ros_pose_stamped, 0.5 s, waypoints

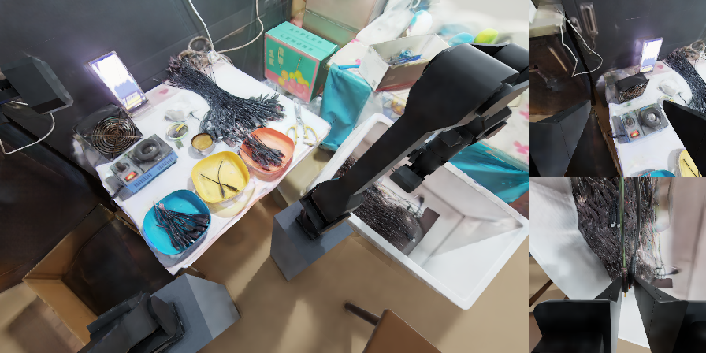R -47 -512 -30, -1 3 -100, 4 -100 -3, 10. L 355 180 281, 77 -3 -63, -3 -100 1, 86. Camera -68 -3 509, 42 -28 -87, -55 -83 0
right_pose: {position: {x: -0.0473, y: -0.5122, z: -0.0303}, orientation: {x: -1.000, y: -0.020, z: 0.003, w: 0.015}}
right_gripper: {position: 0.0099}
left_pose: {position: {x: 0.3550, y: 0.1801, z: 0.2812}, orientation: {x: 0.904, y: -0.012, z: 0.427, w: 0.013}}
left_gripper: {position: 0.0860}

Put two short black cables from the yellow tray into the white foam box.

right_pose: {position: {x: -0.0655, y: -0.5188, z: -0.1700}, orientation: {x: -1.000, y: -0.022, z: 0.008, w: 0.011}}
right_gripper: {position: 0.0000}
left_pose: {position: {x: 0.3550, y: 0.1799, z: 0.2812}, orientation: {x: 0.904, y: -0.013, z: 0.427, w: 0.013}}
